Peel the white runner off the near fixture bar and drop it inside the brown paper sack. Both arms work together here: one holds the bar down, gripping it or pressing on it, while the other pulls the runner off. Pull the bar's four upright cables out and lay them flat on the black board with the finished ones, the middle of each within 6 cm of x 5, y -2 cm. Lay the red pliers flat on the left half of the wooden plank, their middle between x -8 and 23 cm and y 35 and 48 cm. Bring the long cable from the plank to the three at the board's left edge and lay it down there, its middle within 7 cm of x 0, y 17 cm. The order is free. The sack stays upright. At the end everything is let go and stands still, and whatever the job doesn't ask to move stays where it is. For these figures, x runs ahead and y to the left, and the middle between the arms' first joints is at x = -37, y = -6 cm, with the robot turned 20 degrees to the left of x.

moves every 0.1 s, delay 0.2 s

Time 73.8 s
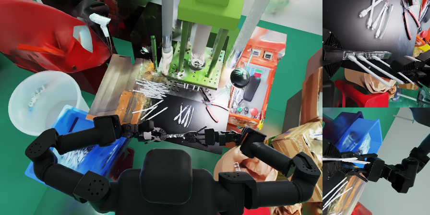C568 R522763320401516501495463593002e631720265 L501780326577564504505500400017e379720289

R501478505507496492498
R500480515513493485498
R498485522517490480498
R495493529521489477498
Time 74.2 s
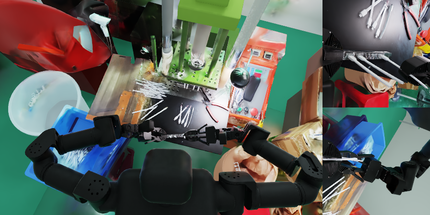C568 R523758320403523499490460591002e632715264 L501780326577564504505500400017e379720289

R493502532523488476498
R491508533523487476498
R490512534522487475498
R490513534522488475498
